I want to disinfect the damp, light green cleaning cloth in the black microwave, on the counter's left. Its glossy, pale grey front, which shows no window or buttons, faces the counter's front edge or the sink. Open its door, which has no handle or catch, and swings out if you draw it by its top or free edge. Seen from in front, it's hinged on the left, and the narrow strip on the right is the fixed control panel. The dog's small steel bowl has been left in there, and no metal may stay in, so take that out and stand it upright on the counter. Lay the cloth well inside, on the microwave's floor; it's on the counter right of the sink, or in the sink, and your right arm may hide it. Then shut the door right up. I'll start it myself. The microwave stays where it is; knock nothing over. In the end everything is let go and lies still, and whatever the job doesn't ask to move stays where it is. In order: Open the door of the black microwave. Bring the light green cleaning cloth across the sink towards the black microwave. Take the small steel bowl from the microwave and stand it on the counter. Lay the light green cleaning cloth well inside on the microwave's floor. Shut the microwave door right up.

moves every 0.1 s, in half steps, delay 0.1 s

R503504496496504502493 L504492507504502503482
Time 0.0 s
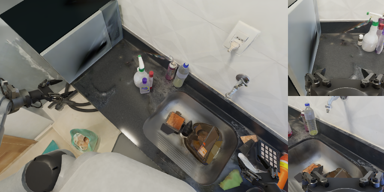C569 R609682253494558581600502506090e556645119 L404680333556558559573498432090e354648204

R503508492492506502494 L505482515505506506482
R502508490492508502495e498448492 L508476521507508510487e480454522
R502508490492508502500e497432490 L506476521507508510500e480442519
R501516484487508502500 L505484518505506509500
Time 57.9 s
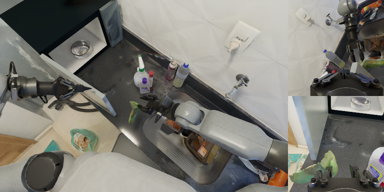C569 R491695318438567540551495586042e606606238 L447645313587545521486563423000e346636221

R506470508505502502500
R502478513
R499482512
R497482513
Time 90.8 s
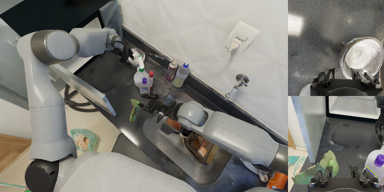C569 R492691319438566542551494586042e607605235 L479718393529594517542472586038e426591319

L487474488498484496500
L488474486497484495500
L490474485498484496500
L490478489498486496500
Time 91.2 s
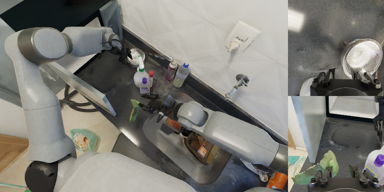C569 R492691319438566542551494586042e607605235 L477713391529594519531472591038e422586316

L493480486499484494500
L489480483499478494500
L491478478497476495500
L496484484498484496500
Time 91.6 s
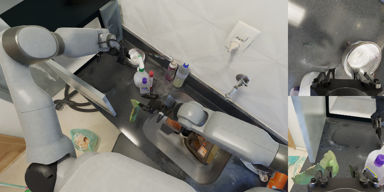C569 R492691319438566542551494586042e607605235 L476709388530593522517472595038e417582313

L495484485498486496500
L494482483497480495500
L493478481497478495500
L496484484498484496500
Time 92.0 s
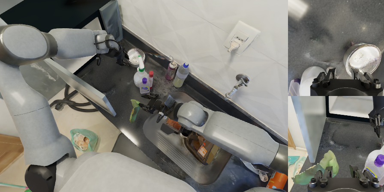C569 R492691319438566542551494586042e607605235 L475706385530592524504473596038e414579310

L498484483498484496500
L497480481499480494500
L497476477498480492500
L497482481497486495500
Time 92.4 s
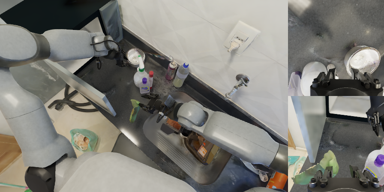C569 R492691319438566542551494586042e607605235 L474703381530591528490474596038e410576307

L498484483498484496500
L497480481497480495500
L499478476497480495500
L499482480497484495500
